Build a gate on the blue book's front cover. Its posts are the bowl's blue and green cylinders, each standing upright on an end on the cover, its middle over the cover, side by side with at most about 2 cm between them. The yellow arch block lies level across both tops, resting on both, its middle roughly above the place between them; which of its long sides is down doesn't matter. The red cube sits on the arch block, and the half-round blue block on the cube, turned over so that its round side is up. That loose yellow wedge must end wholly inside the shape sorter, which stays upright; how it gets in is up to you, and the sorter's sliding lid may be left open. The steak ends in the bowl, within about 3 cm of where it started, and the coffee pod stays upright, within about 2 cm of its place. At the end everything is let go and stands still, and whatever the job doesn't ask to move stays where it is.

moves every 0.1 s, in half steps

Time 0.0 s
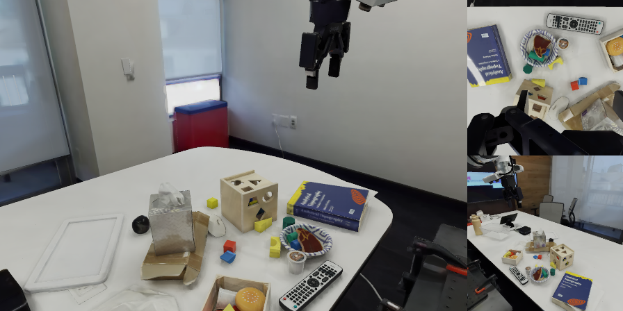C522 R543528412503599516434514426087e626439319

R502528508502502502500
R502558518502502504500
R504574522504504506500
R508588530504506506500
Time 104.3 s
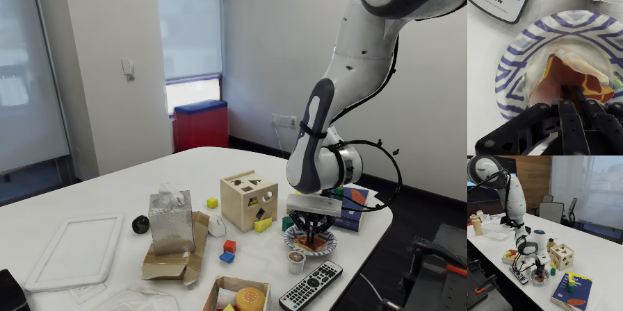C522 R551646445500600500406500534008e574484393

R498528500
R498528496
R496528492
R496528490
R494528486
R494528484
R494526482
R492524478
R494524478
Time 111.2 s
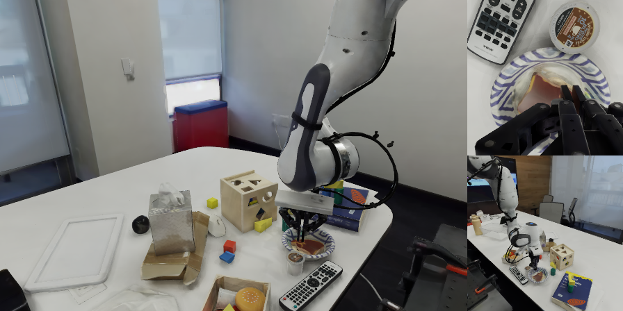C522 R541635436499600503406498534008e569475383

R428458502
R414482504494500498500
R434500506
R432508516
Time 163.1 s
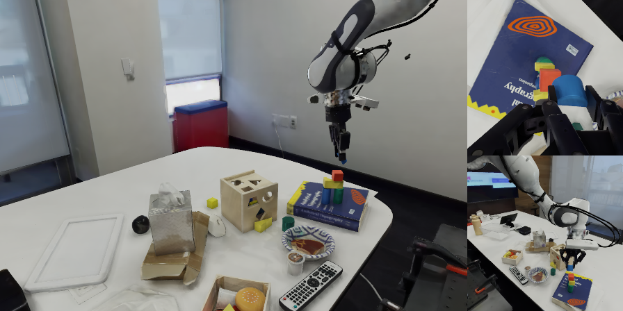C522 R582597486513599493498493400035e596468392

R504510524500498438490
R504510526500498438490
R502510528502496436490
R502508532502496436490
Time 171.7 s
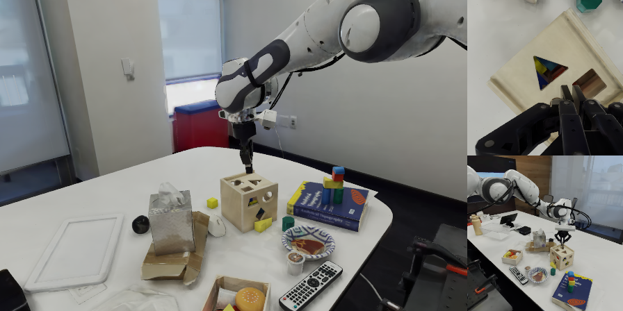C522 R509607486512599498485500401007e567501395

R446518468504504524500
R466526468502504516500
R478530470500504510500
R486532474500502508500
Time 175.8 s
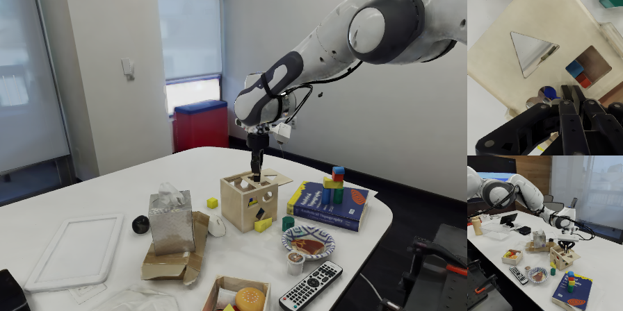C522 R517618493499600501479501402007e574503400

R550506518498494498500
R544506514498494498500
R532506506498494498500
R526506504498492498500
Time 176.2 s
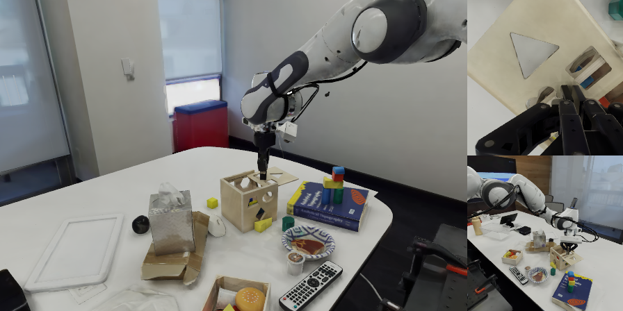C522 R522618496499600501479501402007e576503401

R524508502498492498500
R526508504498492498500
R528508506498492498500
R530508508498494498500
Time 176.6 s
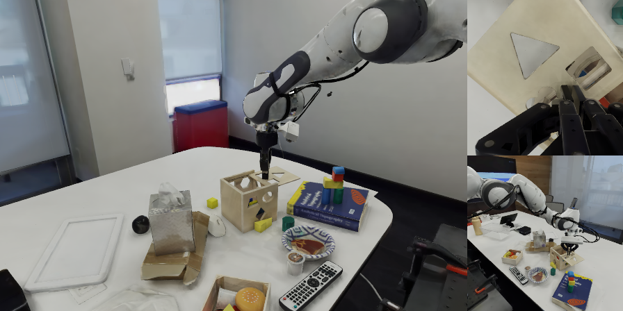C522 R523618497499600501479501402007e577503402

R526510506498494498500
R520510502498494498500
R516510500498492498500
R512510498498492498500
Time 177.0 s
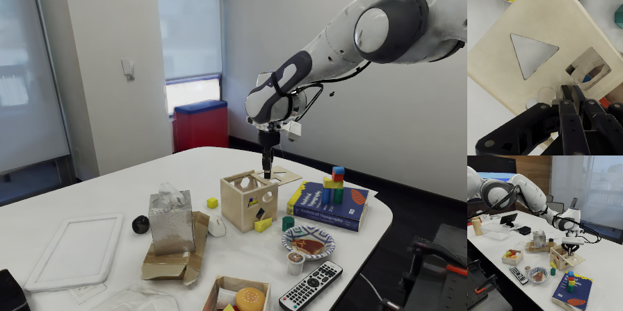C522 R525618498499600501479501402007e578503402

R512510496498492498500
R500500500500500500500
hold
hold
hold
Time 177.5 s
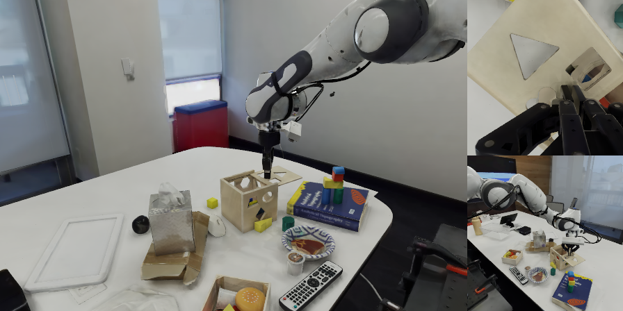C522 R525618498499600501479501402007e578502402

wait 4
R500466500
R500432500
R500424478504512504500
R502424452506524508500
R506442422508536514500
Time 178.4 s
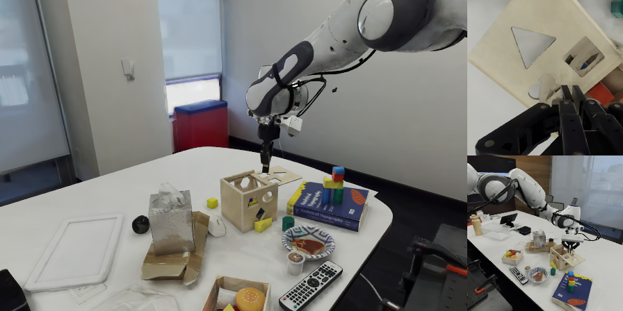C522 R523612498494600504473502404007e578496400

R512460398508544516500
R516470384510550516500
R520474378510552516500
R520472378510552518500
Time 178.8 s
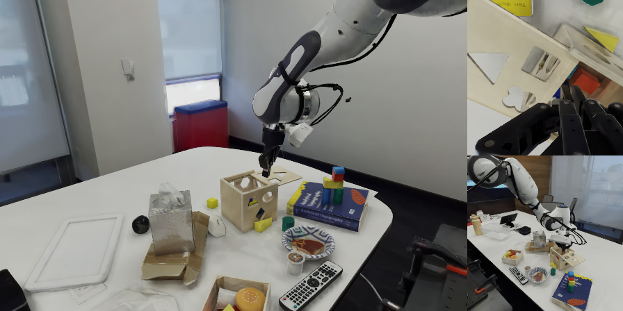C522 R522612486486598512451503413007e579482395

R520470380510552518500
R518472386510550518540
R516476392510548518540
R512506416506536512540
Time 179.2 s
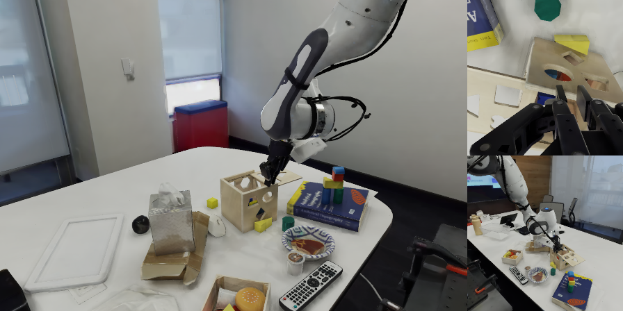C522 R524612472480596522431502428022e579473389

R508534438504524508540
R502544462502516506540
R496560484502510504539
R488572496500506504530
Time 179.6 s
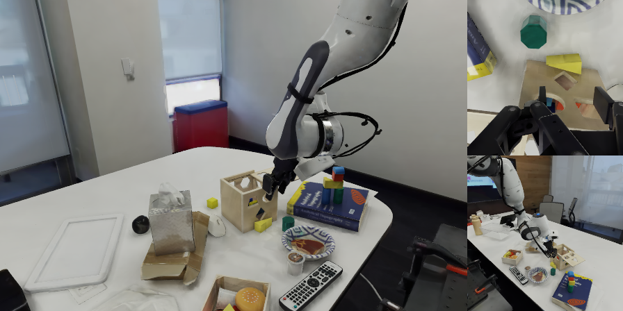C522 R527620464481595525425502434057e577475388

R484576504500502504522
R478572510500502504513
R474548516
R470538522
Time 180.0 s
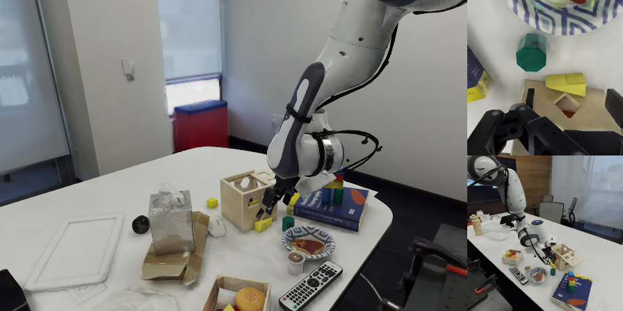C522 R528630463482595524424502435075e575482392

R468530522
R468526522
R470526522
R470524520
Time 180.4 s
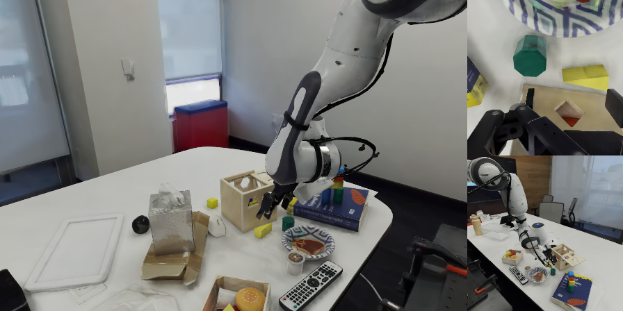C522 R527634464482595525424502435075e574485393

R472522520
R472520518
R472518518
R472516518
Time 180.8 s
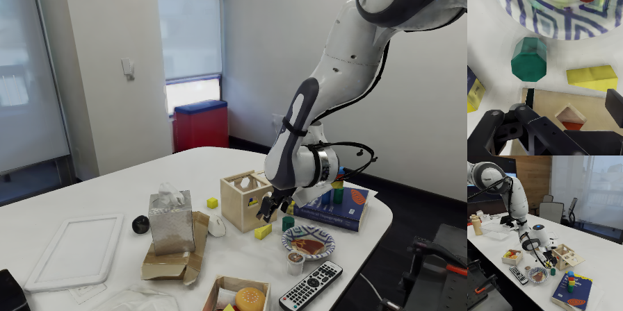C522 R527638465482595525424502435075e573489395

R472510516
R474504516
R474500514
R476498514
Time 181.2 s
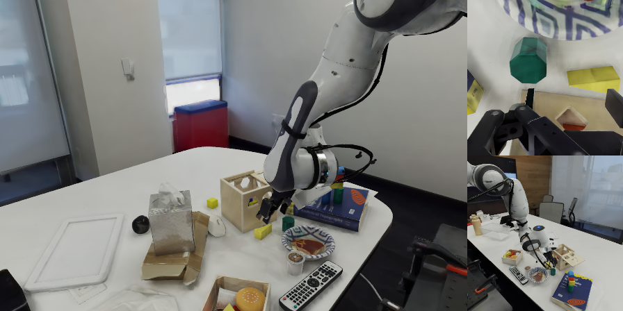C522 R527639465482595525424502435075e573490395

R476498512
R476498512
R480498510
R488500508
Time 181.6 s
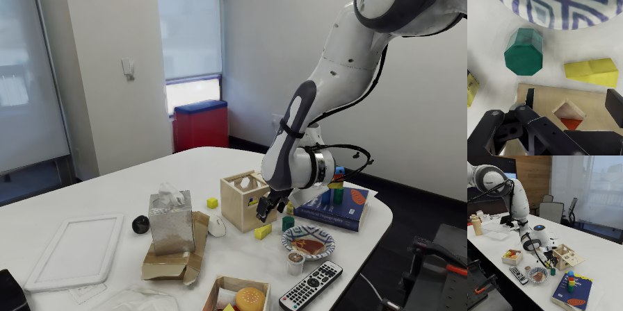C522 R524638466480595525424501435075e573491395

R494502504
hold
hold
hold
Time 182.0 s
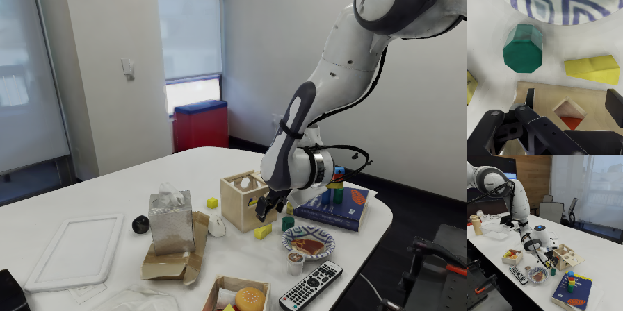C522 R523639467479595525424501435075e573491396

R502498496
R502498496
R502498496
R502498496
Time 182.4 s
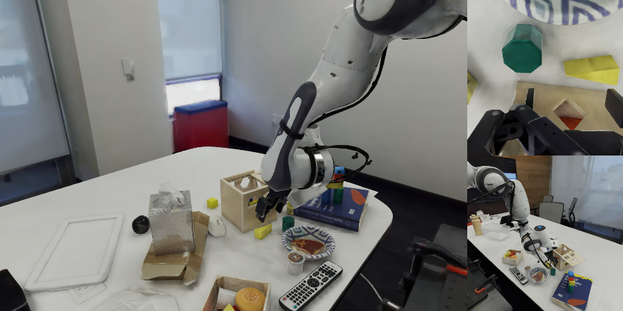C522 R523639467479595525424501435075e573491396

R502498496
R502498498
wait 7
R498498490494494494500
R494498482486488486500
R490498478482486482500
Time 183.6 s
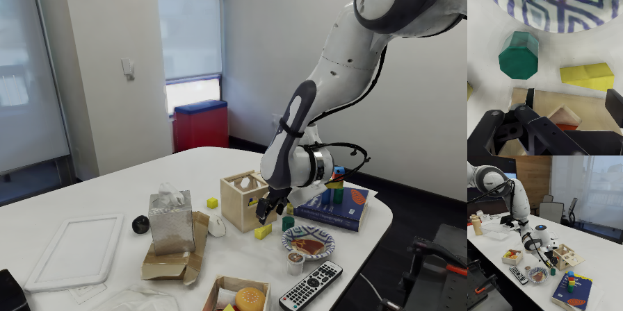C522 R524640465482596519426500433075e573491395

R486496480484486480500
R484496482488488482500
R484500484488488484500
R488502484488488484500
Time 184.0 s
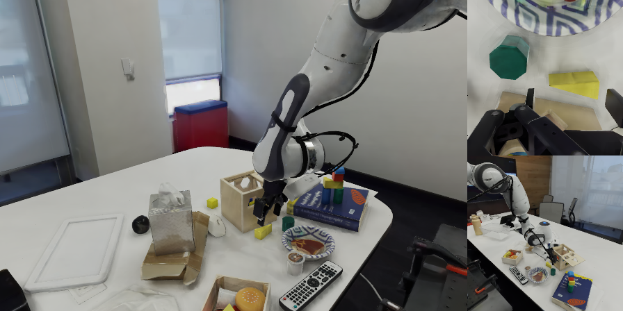C522 R522639461489599510431500428075e569489392

R488504486488488484500
R490502492492492488500
R490502498496494492500
R492504502
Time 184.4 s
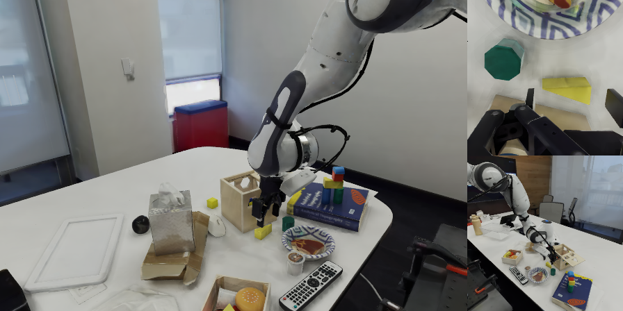C522 R522638459494600504434499425075e567489391

R494506502
R494506502
R492506502
R492506502
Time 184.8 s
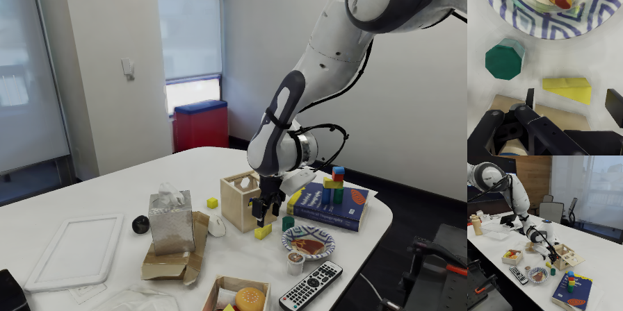C522 R521638459495600504434500425075e567489391

R492508502
R496508504
R498508504
R500506504
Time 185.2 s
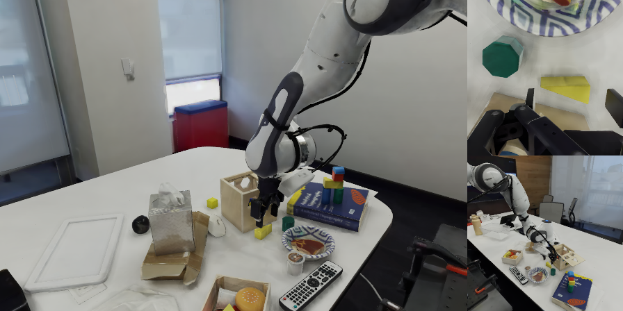C522 R521639459496600505434501424075e566490390

R500504502
hold
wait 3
R498510500
R498520502
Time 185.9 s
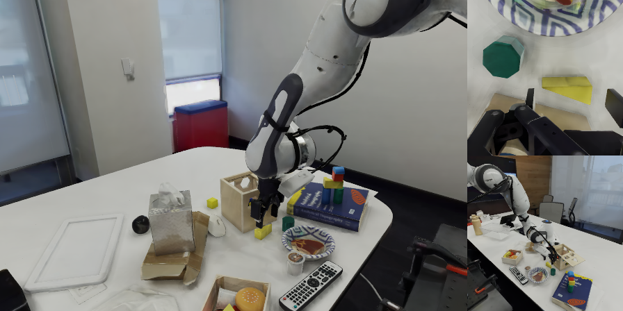C522 R521639460496600505434501425075e566491391

R498520502
R496526502
R494526504
R494526506
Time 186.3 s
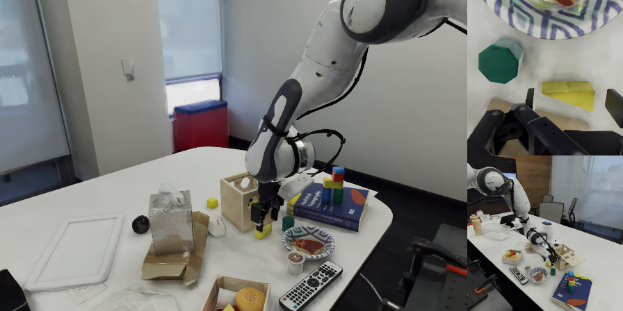C522 R521643460496600504434501424075e565493391

R494520506
R494518506
R494518506
R494520506
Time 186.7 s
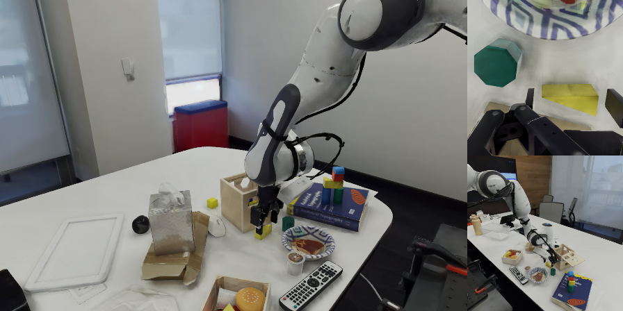C522 R521645460497600504435501424075e565496392

R494520506
R494516504
R494510504
R494506504
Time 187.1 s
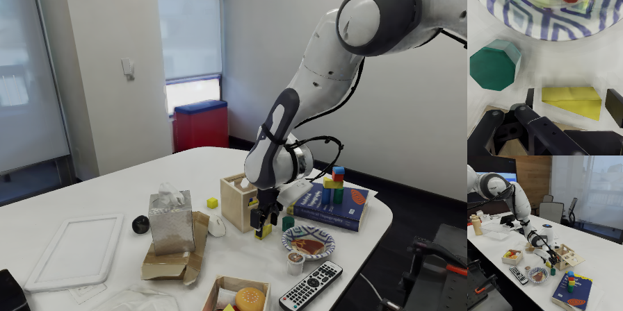C522 R521647460497600504435501424075e564497392

R494502504
R494502504
R496502502
R496502502
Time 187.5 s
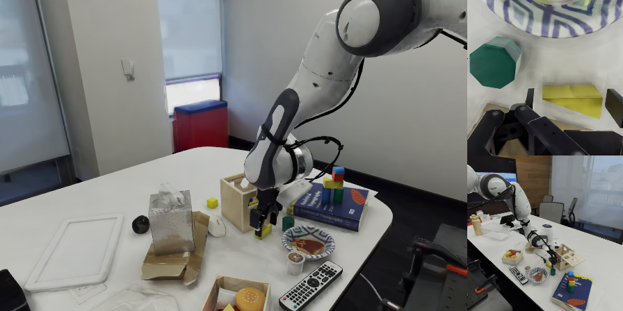C522 R520647461496600505435501424075e564498392

hold
hold
hold
hold
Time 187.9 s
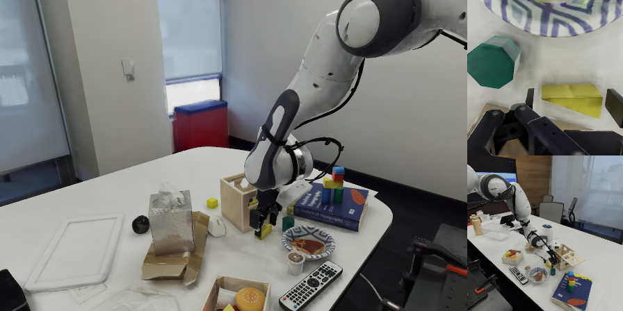C522 R520648461496600505434501425075e565498392

hold
hold
hold
hold
R500500498500500502460
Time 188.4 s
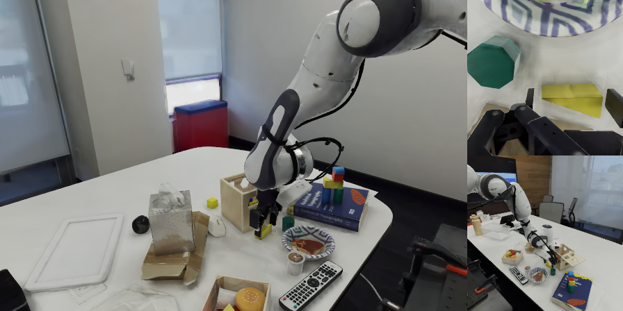C522 R520648461495600505434500425074e565498393

R500500498500500502460
R502500498500500500460
R502500498500500500460
R504500498500500500460
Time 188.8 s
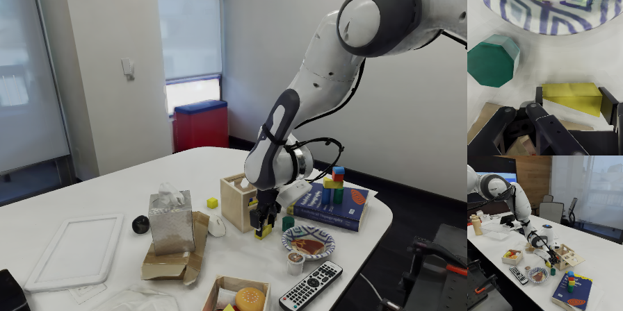C522 R519648461495600505434500425059e565498393

R504500498500500500460
R504500498500500500460
R504500498
R504500498
R504500498
R504500496
R506470494
R508438490
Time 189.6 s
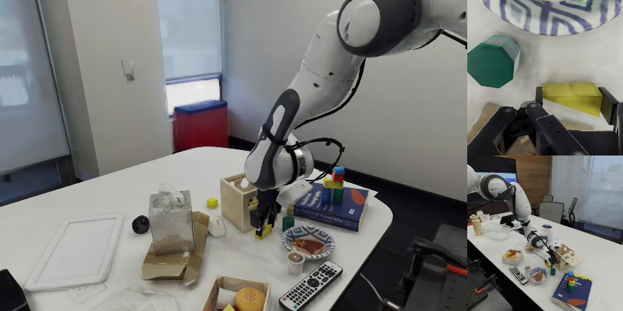C522 R520648461494600505433500425059e565498393

R506402490500502498490
R506370492498504498490
R504342496496510496490
R506330494494516494490
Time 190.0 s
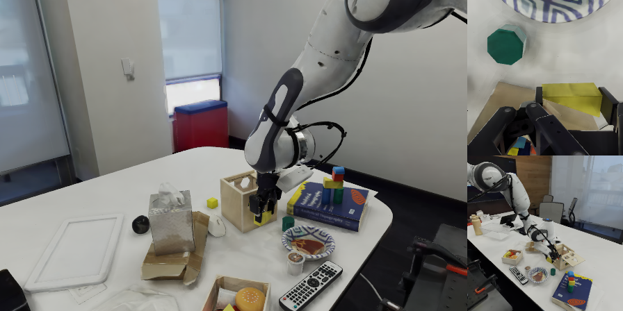C522 R519633463494600506432500426059e567487390

R502328498492522492490
R498334500492524492490
R488364520492526492490
R480394540492526492490
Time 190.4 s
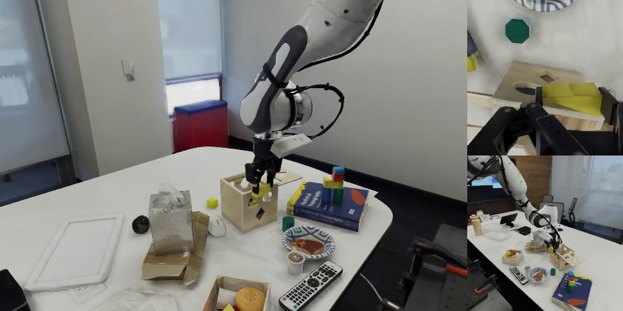C522 R518611466496600504426499433059e569476384

R470434564494526492490
R462466578494522492490
R458488582496520492490
R462504572496516494490
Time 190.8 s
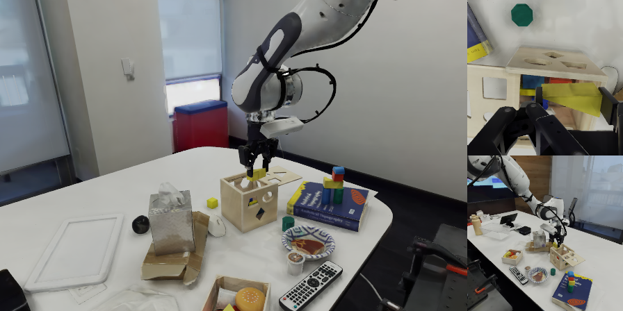C522 R515604473497600502421499439059e569477385

R464516564498514494490
R470520554498512494490
R474518548498512494490
R476514542498510496490
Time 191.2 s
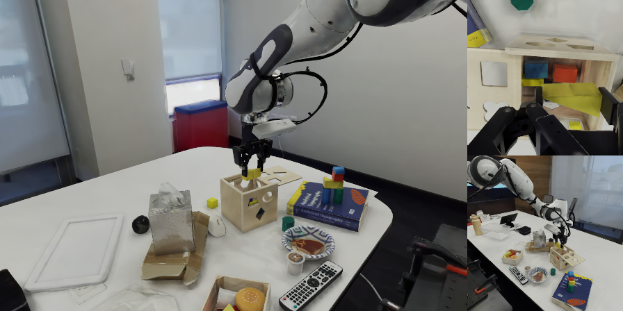C522 R511607480498600501419499442059e567486389

R480510536498510496490
R482506532498508496490
R484504530498508496490
R484502528498508496490
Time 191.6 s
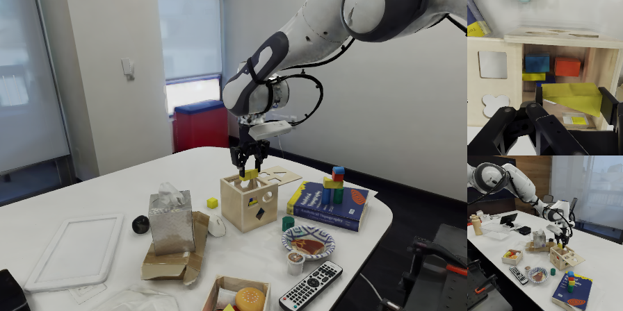C522 R509609484498600501418499443059e566491391

R484502526498510496490
R486502520498508496490
R490500516498508496490
R492498512500506496490
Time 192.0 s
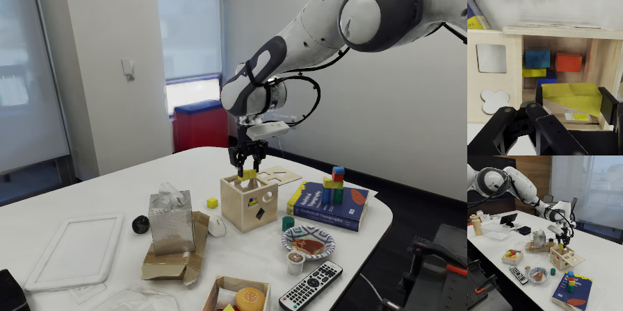C522 R508610486498600501417499444059e565495392

R494494508500506496490
R496492506498506496490
R496492506498506496490
R496494506500506496490
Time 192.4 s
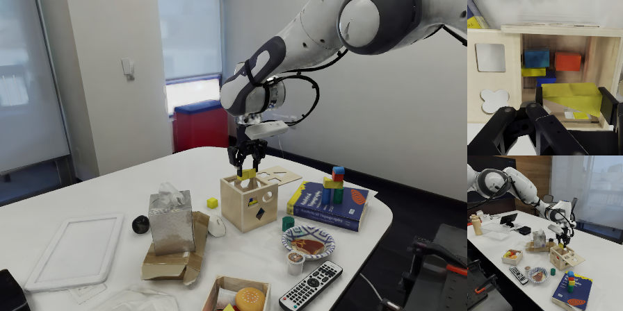C522 R507610486499600500417499445059e565496392

R498496506
hold
hold
hold
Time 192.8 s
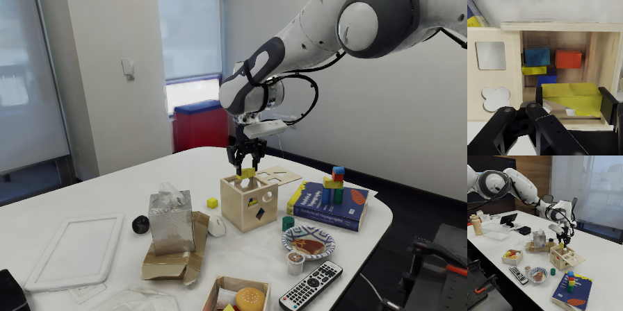C522 R507609487499600500415499447059e565497392

hold
hold
hold
R504498500
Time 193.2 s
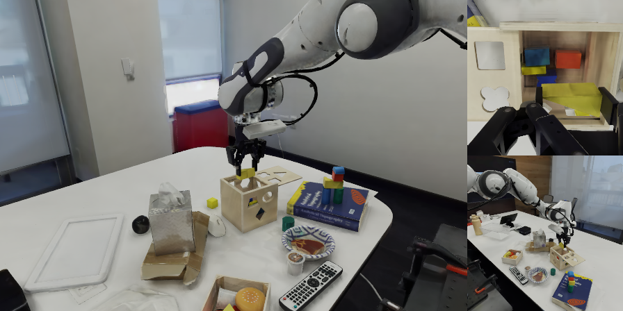C522 R507609487500600500416500446059e565497392

R504500500
hold
hold
hold
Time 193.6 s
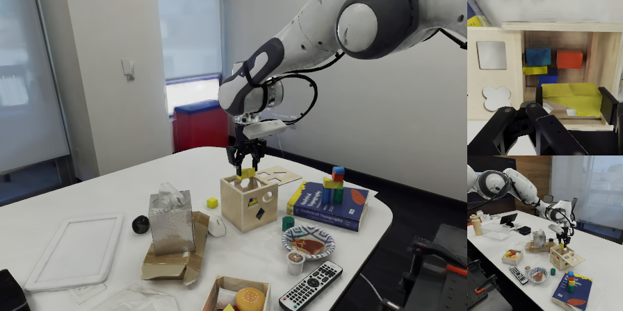C522 R507609487500600501416501446059e565497392

hold
R506514494
R508530488
R510544488
R508552490
R502540496
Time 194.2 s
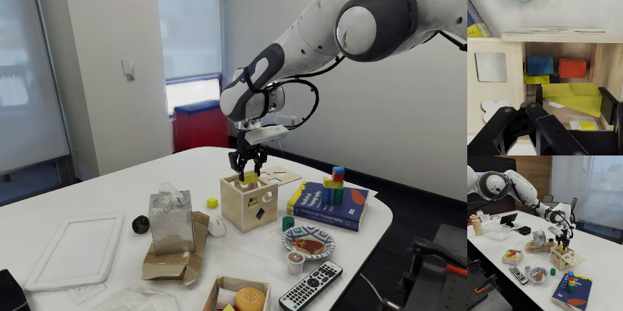C522 R509613485502600499416501446059e564498392

R496536498
R494530502
R492528502
R490522502
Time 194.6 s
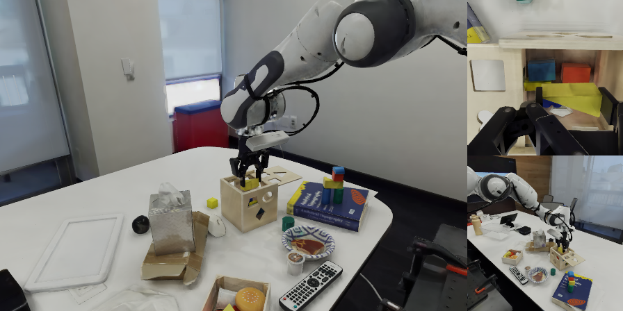C522 R510618485502600499416502446059e564500393

R490522504
R488522504
R488522506
R486524506
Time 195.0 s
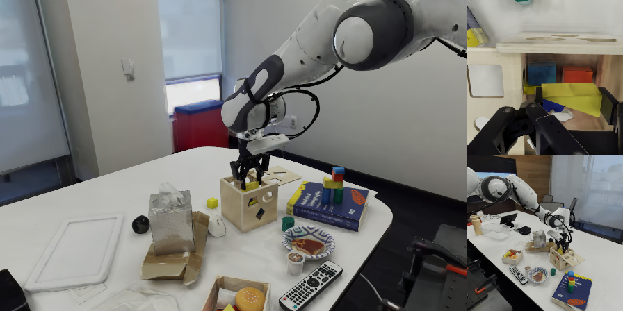C522 R510621484503600499416502446059e564501393

R486522508
R484516508
R484512510
R484508510
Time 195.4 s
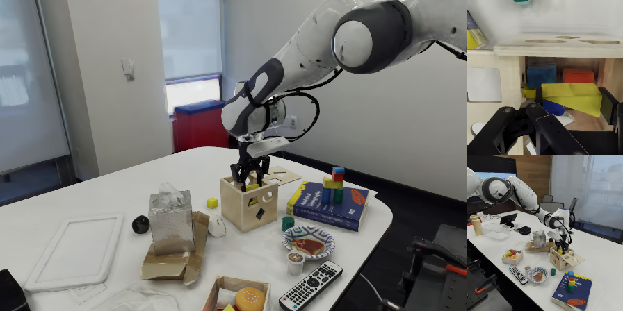C522 R510623484503600499416502446059e564503393

R484506510
R486504510
R486504508
R488506506
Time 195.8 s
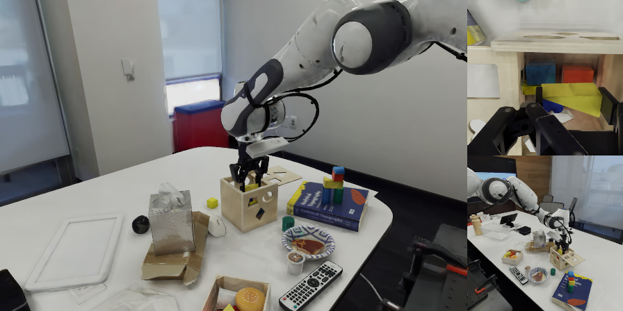C522 R509623485502600500416502446059e564503393

R492504504
R496504504
hold
hold
